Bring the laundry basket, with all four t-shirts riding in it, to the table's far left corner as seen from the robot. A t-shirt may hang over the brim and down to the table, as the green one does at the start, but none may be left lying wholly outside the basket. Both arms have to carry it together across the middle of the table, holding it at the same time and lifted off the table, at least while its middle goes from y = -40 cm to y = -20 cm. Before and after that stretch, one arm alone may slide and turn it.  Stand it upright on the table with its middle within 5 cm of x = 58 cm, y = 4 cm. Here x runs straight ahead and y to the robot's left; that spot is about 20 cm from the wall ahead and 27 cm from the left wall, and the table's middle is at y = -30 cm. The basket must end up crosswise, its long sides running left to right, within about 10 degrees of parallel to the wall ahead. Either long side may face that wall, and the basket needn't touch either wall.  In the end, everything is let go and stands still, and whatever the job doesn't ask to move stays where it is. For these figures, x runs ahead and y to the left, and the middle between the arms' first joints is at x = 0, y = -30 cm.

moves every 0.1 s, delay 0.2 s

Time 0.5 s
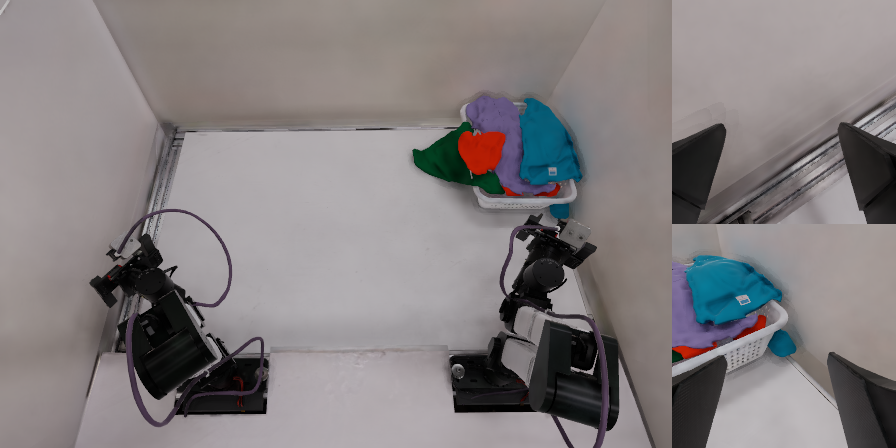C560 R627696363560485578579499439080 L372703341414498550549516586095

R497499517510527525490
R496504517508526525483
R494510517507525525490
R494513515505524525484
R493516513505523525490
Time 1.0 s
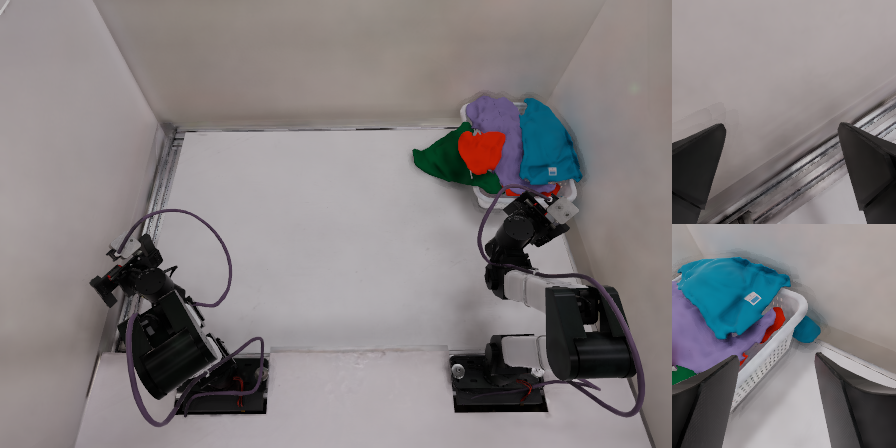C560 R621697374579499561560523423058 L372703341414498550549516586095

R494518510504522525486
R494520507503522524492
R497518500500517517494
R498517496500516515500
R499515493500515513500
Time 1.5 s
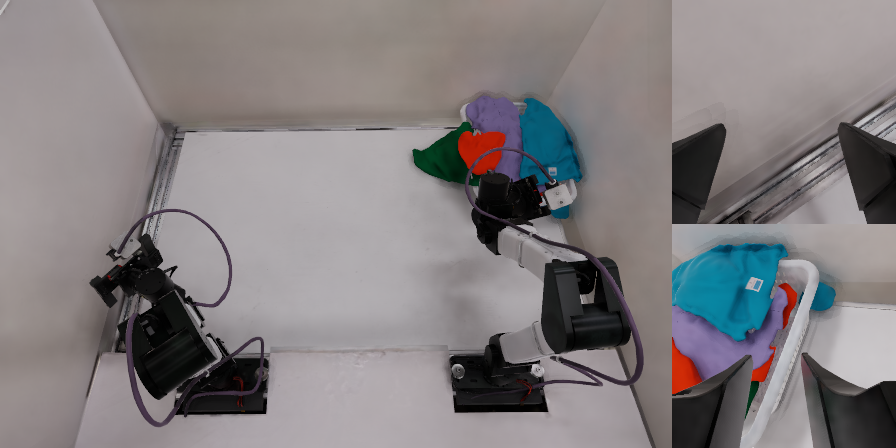C560 R617701383587522543531544416039 L372703341414498550549516586095

R499509498501514513500
R499506500502513513500
R499506499502512513500
R499505498502510511500
R501506499501509509500
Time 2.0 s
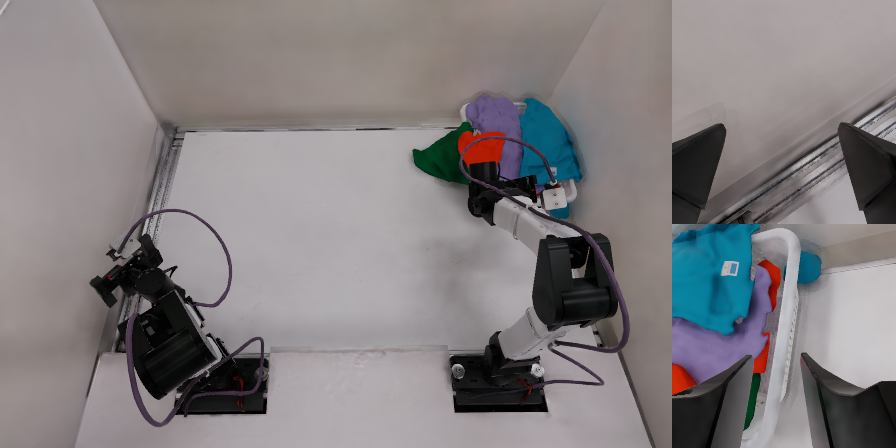C560 R615706384588535532513547413038 L372703341414498550549516586095

R502506498500508507500
R503502499500506504500
R503498499501504502500
R503495499501503501500
R504493500
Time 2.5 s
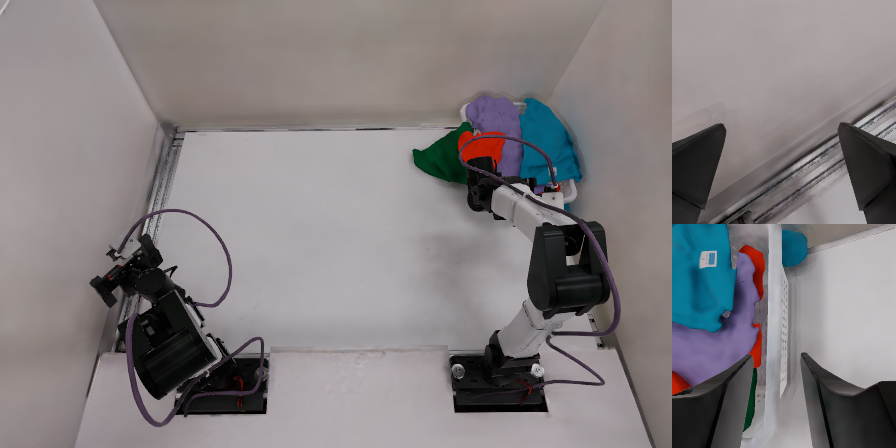C560 R614710385585545525500549413038 L372703341414498550549516586095

R504493500
R504492500
R504492500
R504492500
R504492501
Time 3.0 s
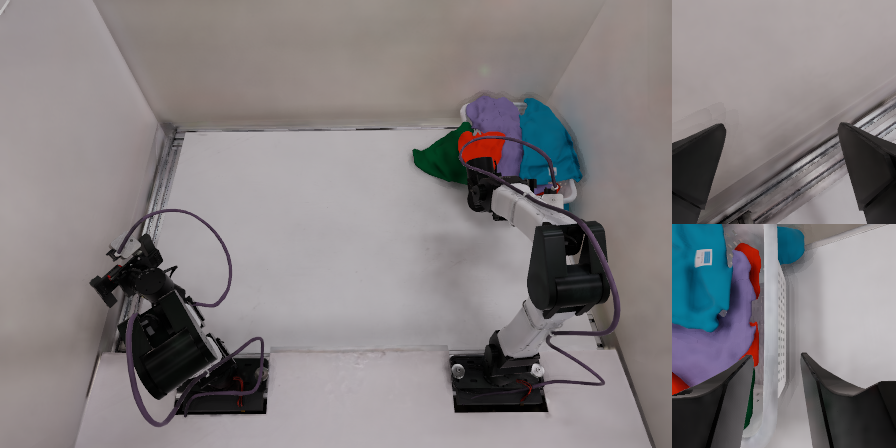C560 R614711385585547525498549413038 L372703341414498550549516586095

R504492501
R504492501
R504491500
R504491501
R504492501
R504494500
R504494500
R503494500
R503494500
R503494500
R503494500
R503494500
R503494500
R503494500
R503494500
R503494501
R503495501
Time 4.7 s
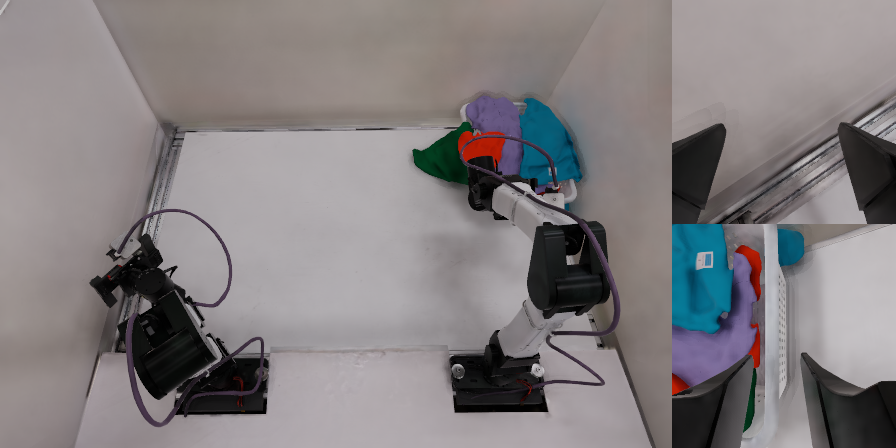C560 R614710385585547524497549413038 L372703341414498550549516586095

R502497500
R502498499
R502498499
R501503505 L503498503500500498500
R500508511 L507497506500500497500
R501518517 L513494512500500494495
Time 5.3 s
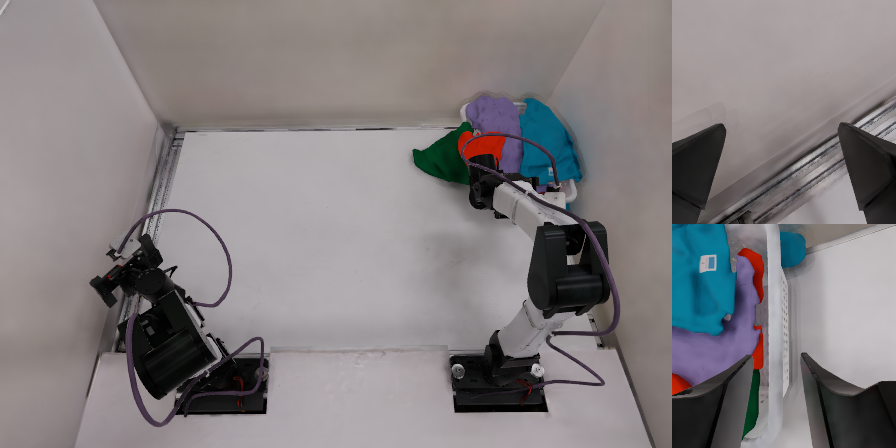C560 R614709385585547524497550413038 L372703341414498550549516585095

R501526520 L516489517500500492495
R501528521 L520487520500498489492
R501526522503500498500 L523489521499497486500
R501519520504500499500 L528496519496496484492
R501514519504500499500 L531501517495495482495
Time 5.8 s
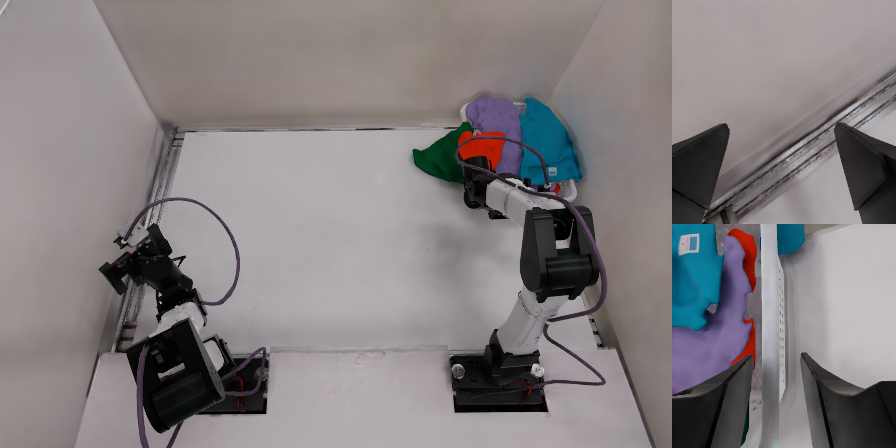C560 R614718389585548522497546411038 L379699348416502555554512583088

R501506515504500499500 L522504508495494486500
R501504512503499499500 L522503506495493486495
R501505509 L524501506496493486495
R501505507 L521497506498494489500
R501505506 L526496509498495488495
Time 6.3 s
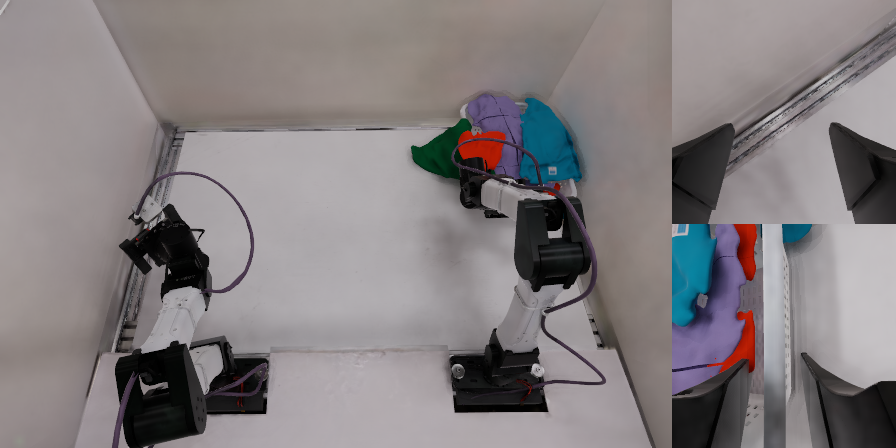C560 R614722393585547523496548413038 L391698357419519555557507582079

R501504505 L527501506497494488495
R501504504 L522501505497494490500
R501505504501499499463 L527499507498495489495
R501504504501500499463 L528500505497494489500
R501506501499499499475 L522498504498494491500
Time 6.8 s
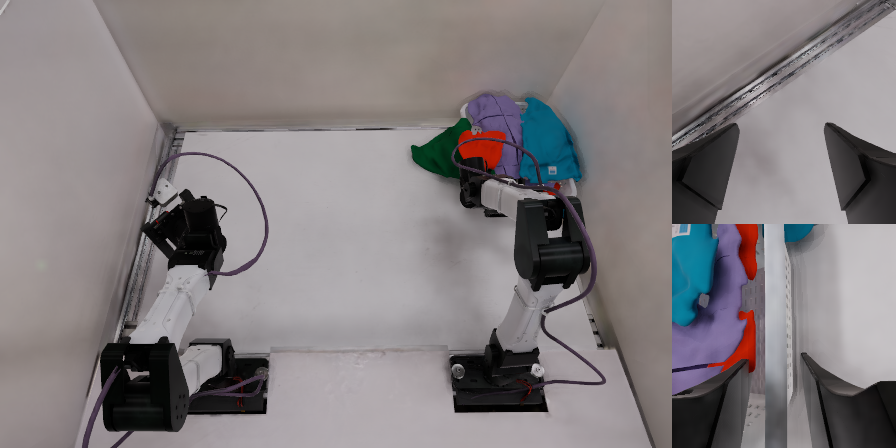C560 R614722394585547523497550413032 L404697363423531556559501580072

R501506498496499498489 L528498505498495490495
R501505498496499498488 L528500503498494490495
R501505498497499498488 L522499502498494492500
R501505498497499498490 L527498504498495492495
R501505498497499498490 L528499502498494491500
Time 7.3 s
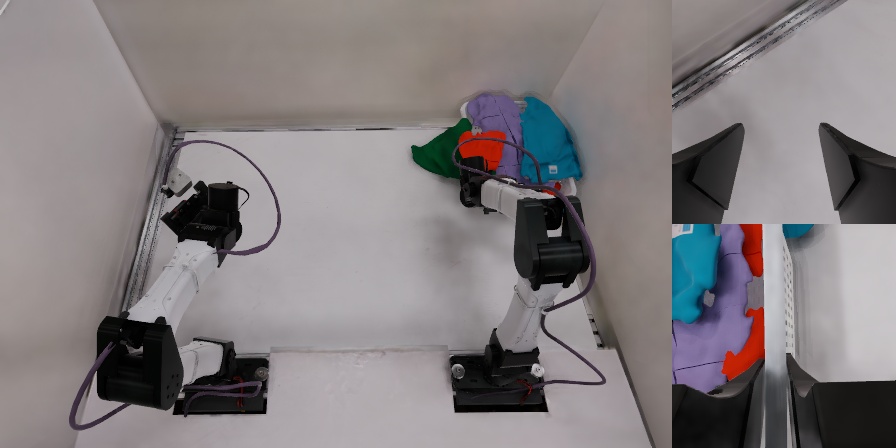C560 R614722396585547524496552415013 L417697368428543555559495581064

R501505498497499498490 L522497502498494493500
R500504495497496498490 L527498503498495492500
R499504492497493498490 L529500502498496491500
R499504491497493498490 L523499501498496492500
R496503484496489498490 L529501503498497491492
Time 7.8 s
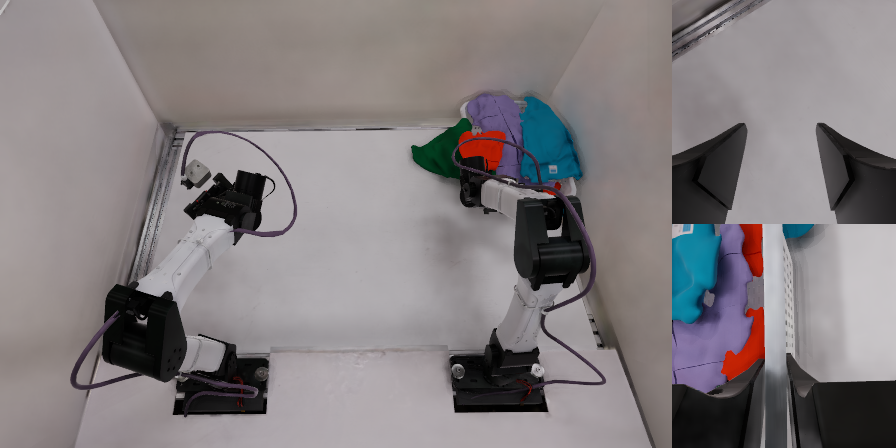C560 R615722396585546525496553415013 L429697372433552553557490581060

R493502479495484499490 L532502503497497489492
R492502478494485499490 L526501503497497491494
R488501478495481499490 L531502503497498490495
R485500481495477499490 L533503502497498490495
R485499484495479499490 L527502501497497492500
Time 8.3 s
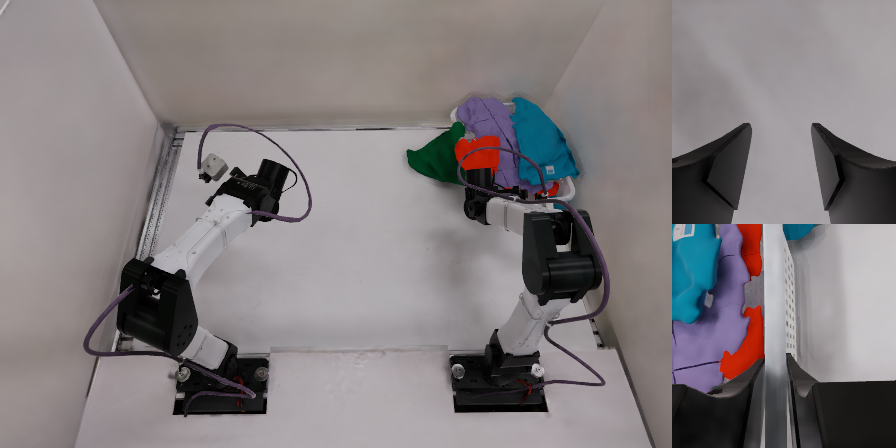C560 R614722391583545534506554416013 L442698375440560553556484582051

R480499485495475499490 L531503503497498491495
R476498490496472499490 L533504502497498489495
R478497493497475499490 L526502501497498491500
R473496494497472499490 L531503502497498490495
R470495498498471499490 L534505502496498490500
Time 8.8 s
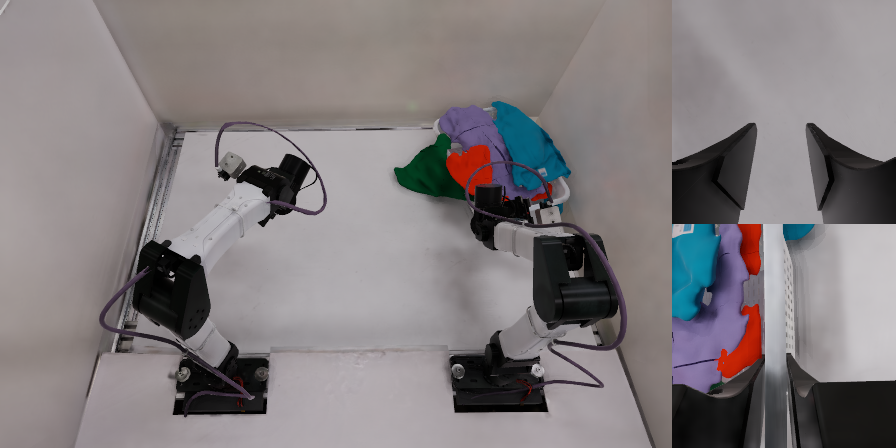C560 R612722384575545549522552417013 L455699378448568552554479582043

R472495500499474499490 L529504501497498491500
R467495500500471500490 L531505502497498490500
R463494503501468500490 L533506500496498489500
R459493504502464500490 L538505503496498489500
R455493506502462500490 L541507503496498490500
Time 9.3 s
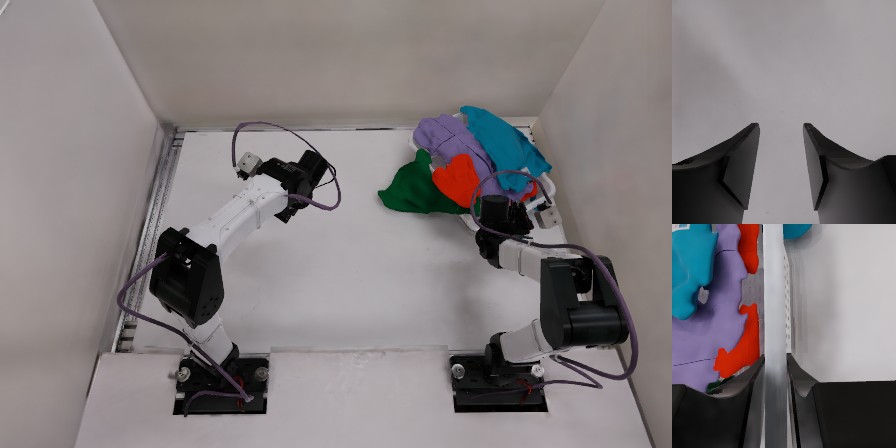C560 R608723381563547562540548422013 L468702379458575551551474582039

R453492510502460501490 L539509501497498494500
R452492512503460501490 L536509500497498497500
R451492513504459502490 L531508500498498499500
R449492514504458502490 L527507500498497500500
R456492511505465502490 L515504498498497501500
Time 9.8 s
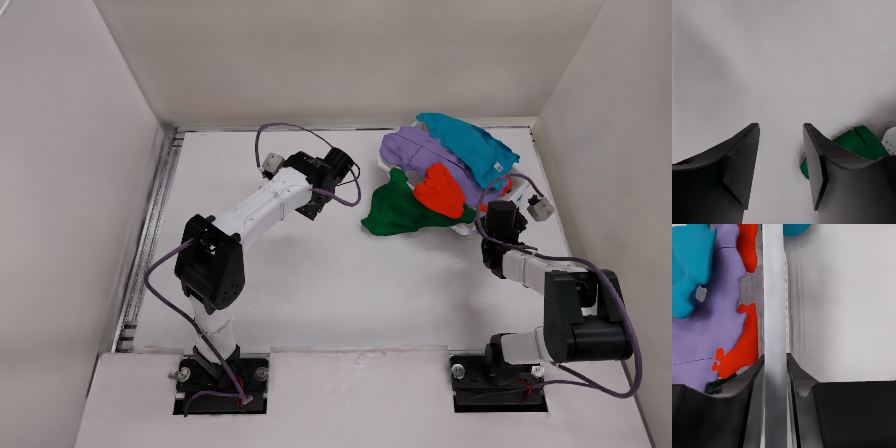C560 R601723381544549575560546435013 L483705382466580550548470582039

R457492513505465502490 L512504498498497502500
R459492514505466502490 L509503498498497502500
R463492513505469502490 L508502498499498502500
R463492513504470502490 L507504498499498502500
R464492511504471502490 L506503497499498503500
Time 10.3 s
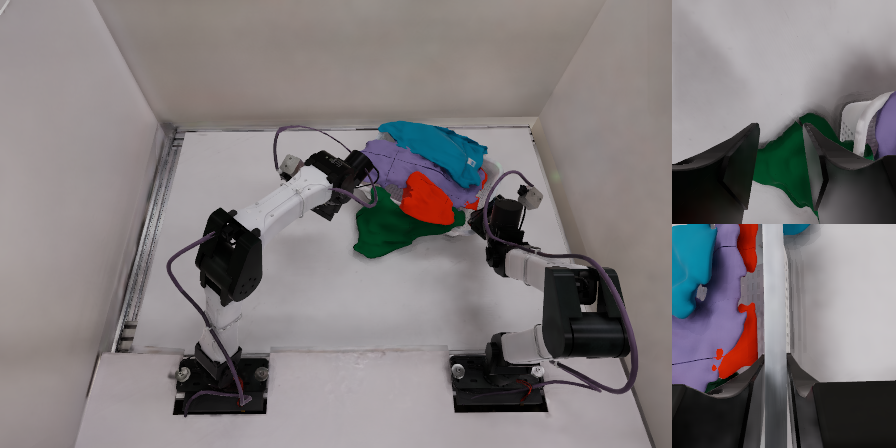C560 R594723385520549585576547455013 L492707383467581549547469583039

R466492511504472502490 L506502499499498503500
R469492508504475502490 L503501499499498503500
R470492506504477502490 L500502498499498503500
R472492506504478502490 L500501498499498504500
R473492506504479502490 L501501499499498503500
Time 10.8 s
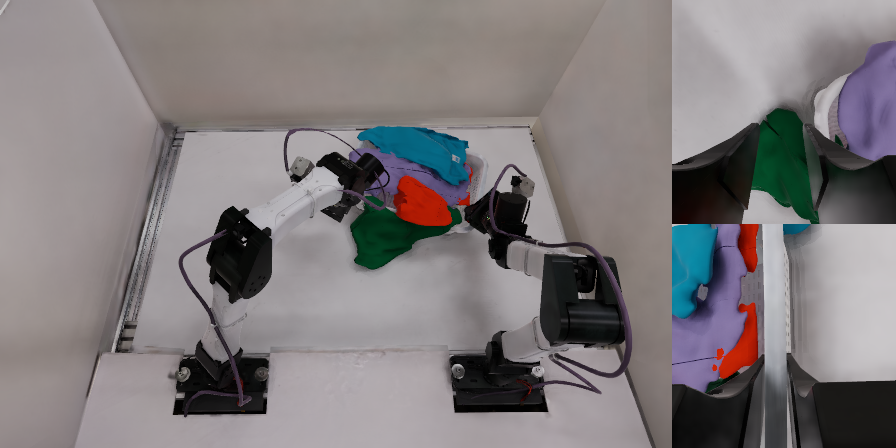C560 R590723389503549587582548470013 L498709383468581549547468582039

R474492505503480502490 L501501499499499504500
R475492503503482502490 L499502498499499504500
R477492502503484501490 L497500497499499504500
R478492501504485501490 L496499498499498504500
R479492500504486502490 L494498499499498504500
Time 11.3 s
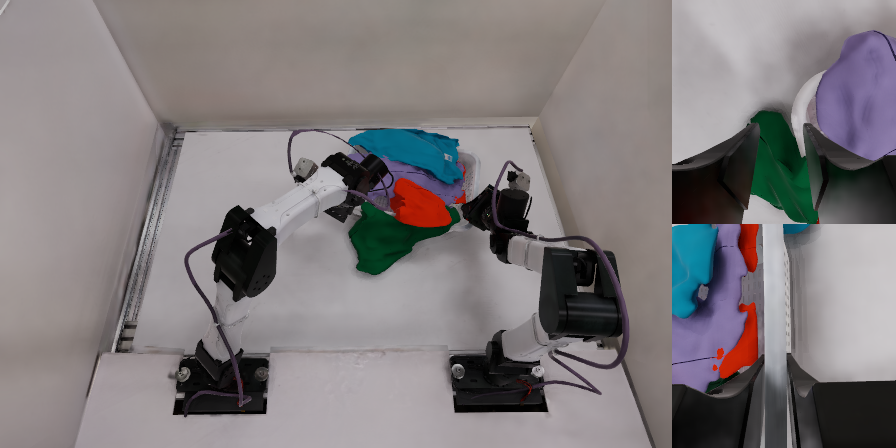C560 R588723391495549587585548477013 L500710383468581549547469583039

R479492500504486502490 L494498499499498504500
R479492500504487502490 L493499498499499504500
R480492500504487501490 L493499498499499504500
R481492500504488501490 L493499498499499504500
R481492500504488501490 L493499498499499504500
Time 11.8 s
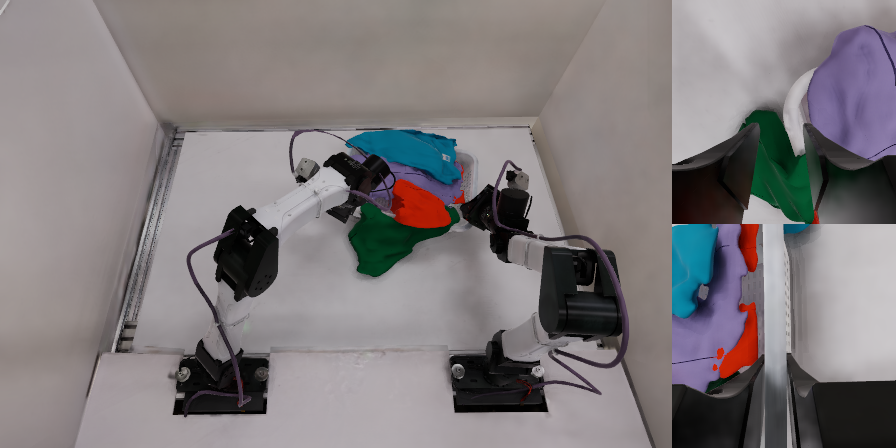C560 R588723391494549587585548479013 L501710383468581549547469583039

R481492500504488501490 L493499498499499504500
R481492500504488501490 L493499498499499504500
R481492500504488501490 L493499498499499504500
R481492500504488501490 L494499499499499503500
R483493501503490502490 L495499500
R485493501503492502490 L496499501
R488493502503494502490 L497499501
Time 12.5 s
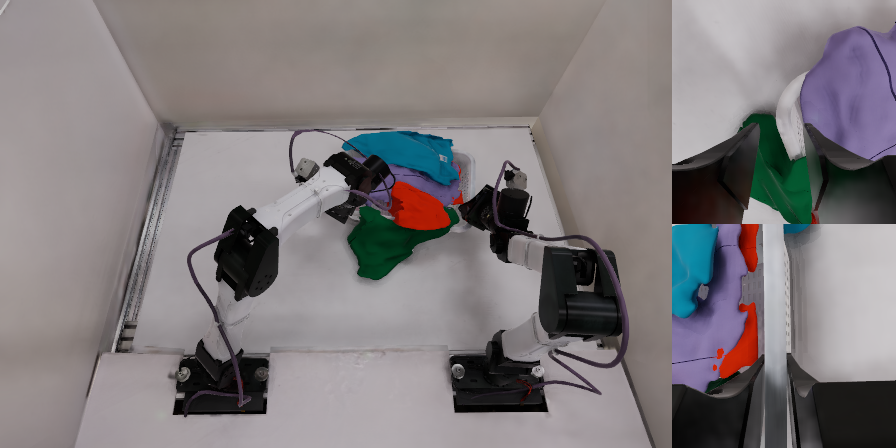C560 R587723391491549587586548482013 L500710382467582548547470583039

R489493502503495502490 L497499502
R490493502503495502490 L497499502
R491493503503496502490 L498499502
R491493503503496502490 L498499502
R491493503503496502490 L498499502
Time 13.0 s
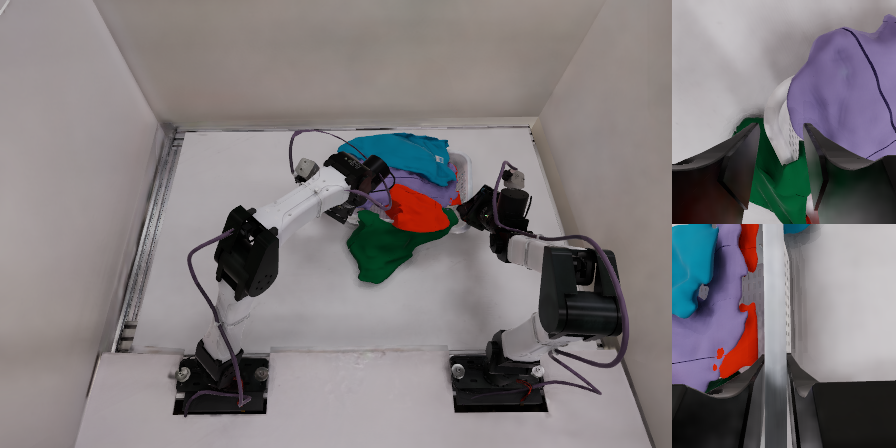C560 R585723391488549586586548485013 L500710382466582547547471583039

R491493503503496502490 L498499502
R491493503503496502490 L498499503
R491493503503496502490 L498499502
R491493503503496502490 L498500502
R492493503503497502490 L498500501
R495493503503498502490 L498500501
R498493503 L498500501
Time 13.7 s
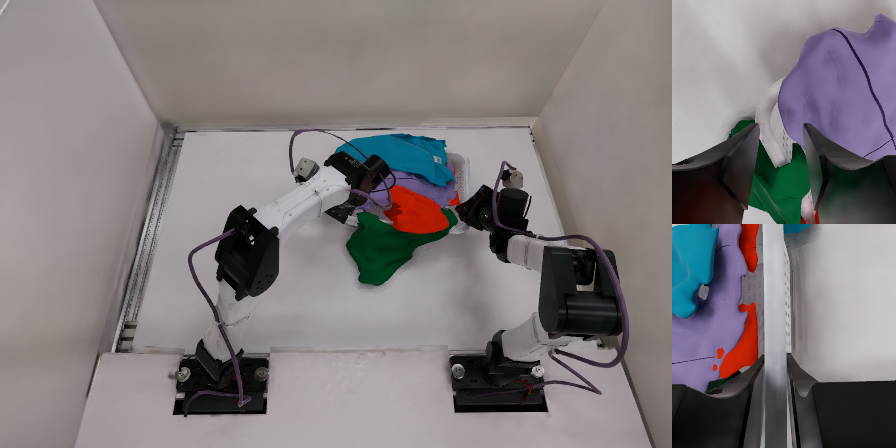C560 R584723391485549586587548487013 L500710382466581547547471583039

R500493504 L498500501
R501493504 L498500502
R501493504
R501493504
R501493504
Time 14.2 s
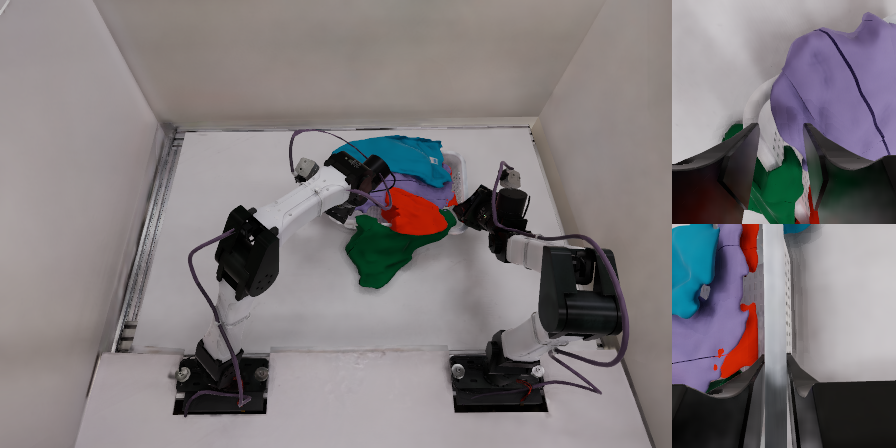C560 R583723391483549586586549489013 L500710382466581547547471583039

R501493504
R501493504
R501493504
R501494504
R501494504
R501494504
R501494504
R501494504
R501494504
R502494503
R502495503
R502496502
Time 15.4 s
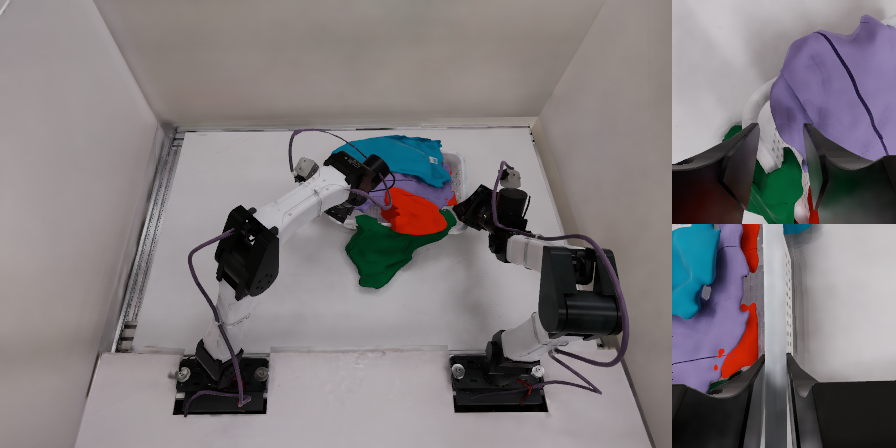C560 R583722391483548586586550490013 L499710382465581547547471584039

R502497502
R502497502
R502498501 L496503484500498500500
R501500500500500500490 L492505470500496500500
L491504465500495500500
L498492475503495498500
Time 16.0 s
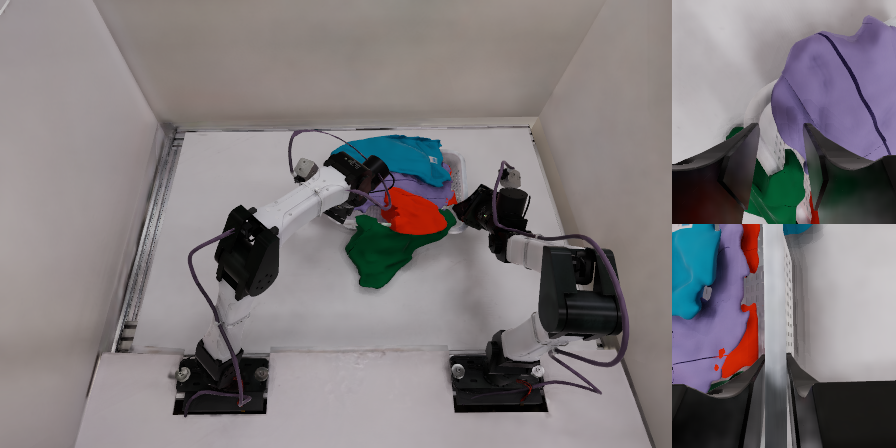C560 R582722391482547586586550490013 L498712381463581546546473584039

L502488487504495497500
R502501500 L501491494503496497500
R502502499 L499494496502497498500
R502502499 L500497498
R502501500 L501501500
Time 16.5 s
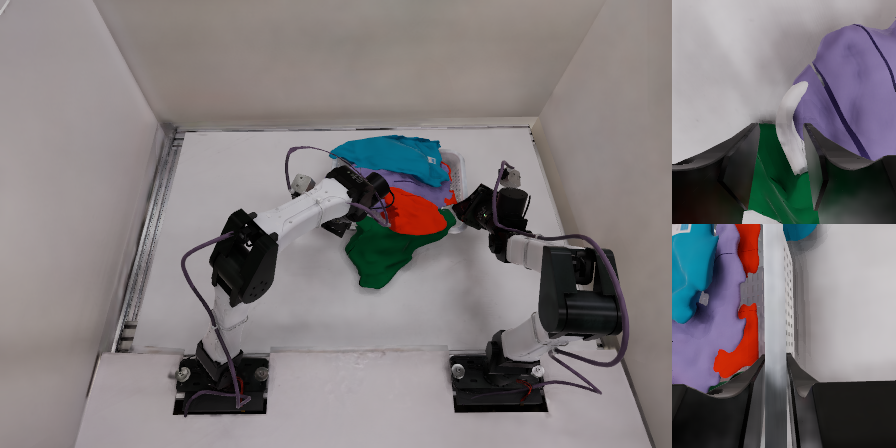C560 R582722391482547586586551491013 L497714375461580545542472586039

R502501499 L503510503
R501501499 L504520505
R502501500 L505527508
R502502499 L506532509
R502502499 L507532510
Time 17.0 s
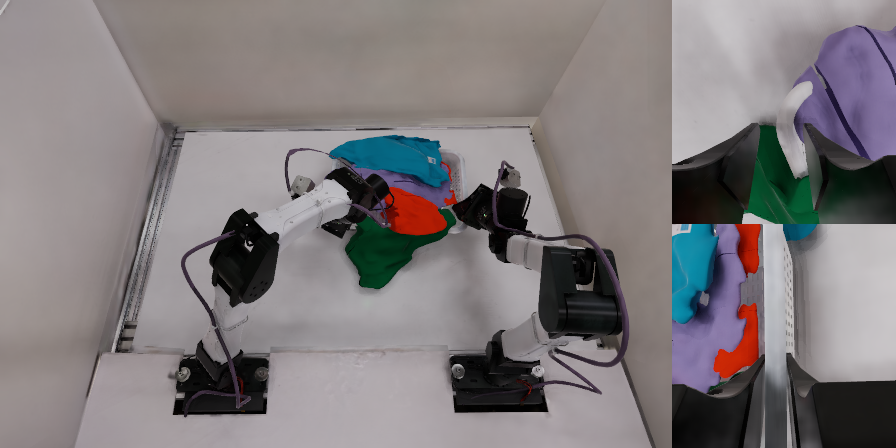C560 R582722391482547586586551491013 L497716375461580545541471587039

R501501499 L508534510
R502502500 L507526508
R502501500 L506516506
R502502499 L505508504
R502501499 L505505503
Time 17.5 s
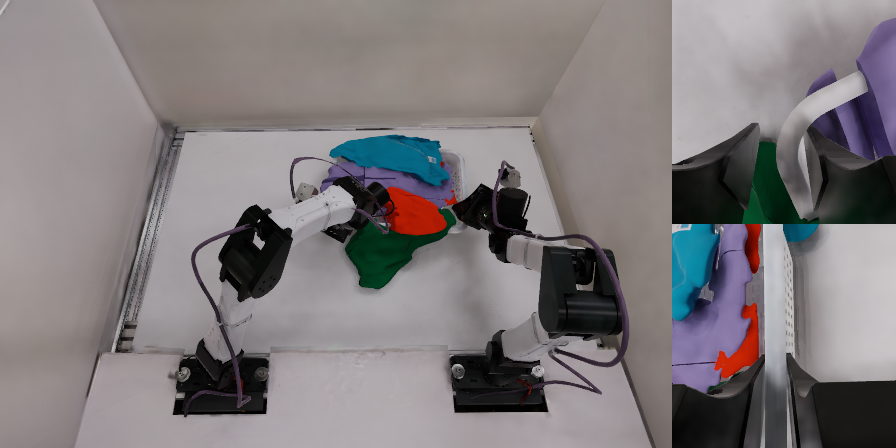C560 R582722391482547586586551490013 L498725377459580545541472587039

R502501500 L505505502499501498462
R502501500 L504505501499501498462
R502502500 L503505500498501499474
R503502500 L501506496497502500484
R503502500 L501506496497502500484
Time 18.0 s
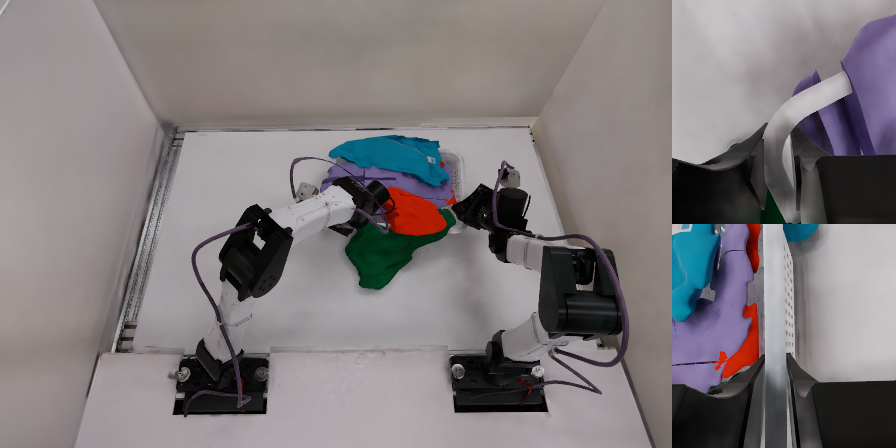C560 R582721391481547586585551491013 L499725379461579547539468586016

R503502500 L501506496497502500484
R503494503502501499490 L501497498498501500490
R502487507505501499490 L501489501499501499490
R502475510508501499490 L502480503500501499490
R502462513510500499490 L502472504502501499490
R503448515512500498490 L503460505503501499490
R503434516513500497490 L504451506504501498490
R503429514513500497490 L504446505504501498490
R503430511513500497490 L503446503504501498490
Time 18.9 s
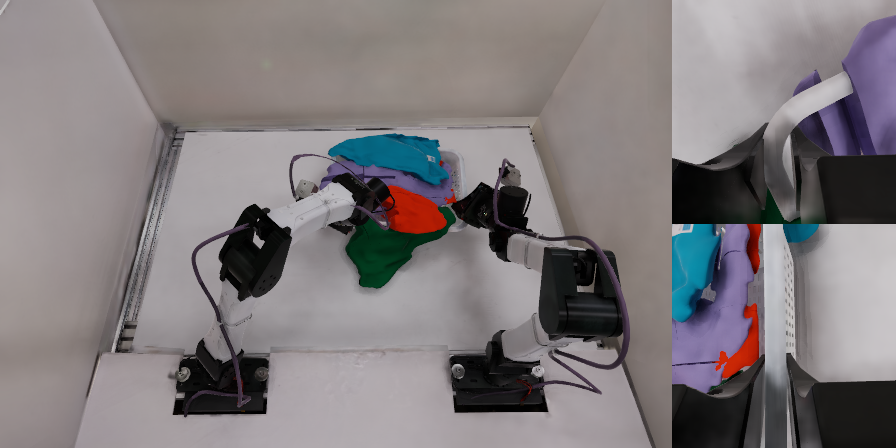C560 R582719392481547586585552491013 L499722380460579546539469587016

R501442508511499498490 L501454500503501499490
R499453505509499498490 L499462498
R498463504508498498490 L498471497
R498468504507498498490 L498476497
R499470505508498498490 L499479498
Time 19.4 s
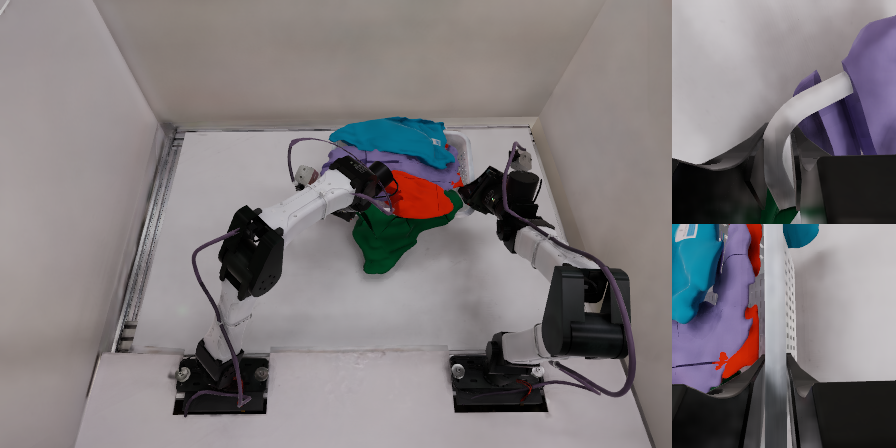C560 R583706394483543589585552492013 L500711381462579547538467586016

R499470505508498498490 L499479499503502500490
R500469506509498498490 L500479500504502500490
R500469506509499498490 L500479501504502500490
R500469506509498498490 L500479501504502500490
R500469506509499498490 L500479501504502500490
R500469506509499498490 L500479501504502500490
R500469506509498498490 L500479501504502500490
R500469506509498498490 L499479501504502500490
R500469507509499498490 L500480501504502500490
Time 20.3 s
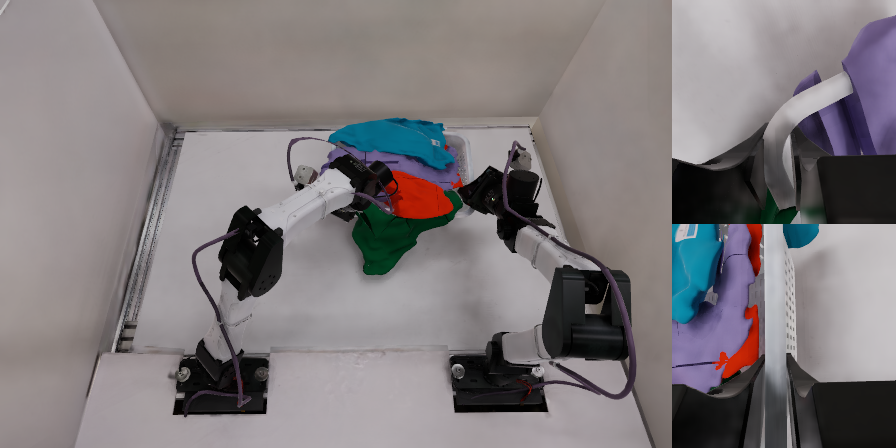C560 R582706393482544588585552491013 L500711381462580546538468587016

R500470507509499498490 L500482501504502500490
R501471506509499498490 L500483501503502499490
R501471506509499497490 L500484501503502499490
R501471506509499497490 L501484501503502499490
R501471506509499497490 L501484501503502499490
R501471506509499497490 L501484501503502499490
R501471506509499497490 L501484501504502499490
R501472507509499497490 L501485501504502499490
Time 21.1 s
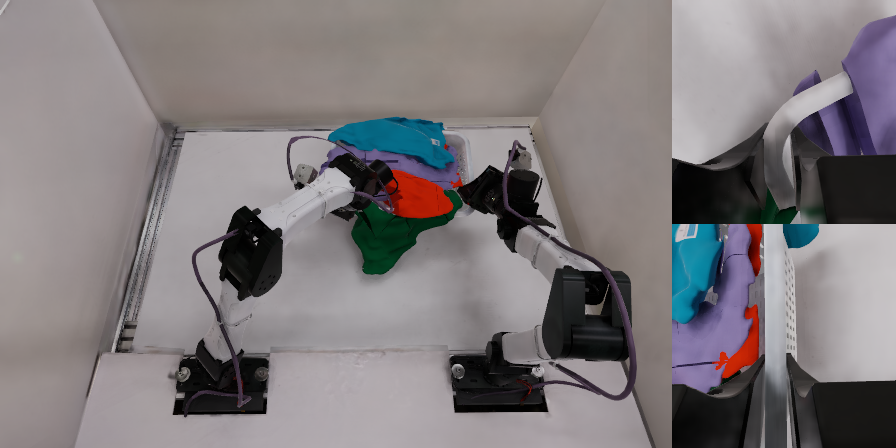C560 R582705393482544588585552491013 L500710381461580546538468587016

R501476507508499498490 L500487501503501500490
R501482506507498498490 L500492500
R501486505506499498490 L501495500
R501487505505499498490 L501496499
R501488505505499498490 L501496499
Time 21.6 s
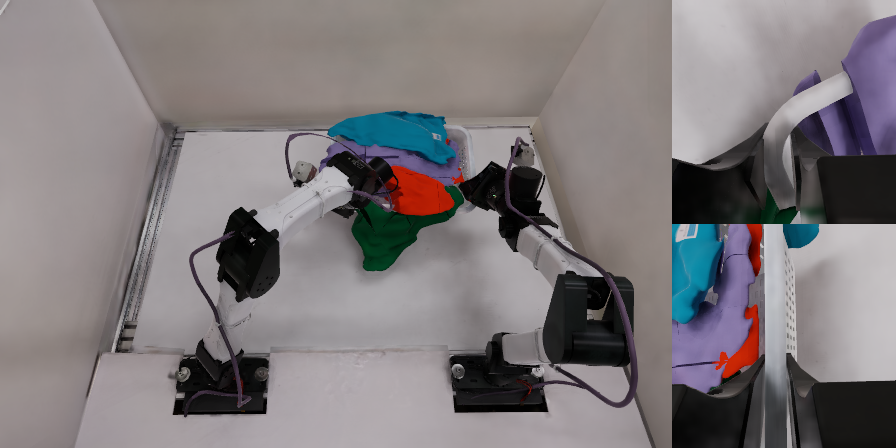C560 R582702394482541590585552493013 L500707381462579549538465586016

R501488505505499498490 L501497499
R501489504505499498490 L501498499
R501489504505499498490 L501498499
R495489506505499498490 L495498500
R488488508505498498490 L489498501
R474488512505498499490 L475498504
R462488516505498499490 L463499506500500500490
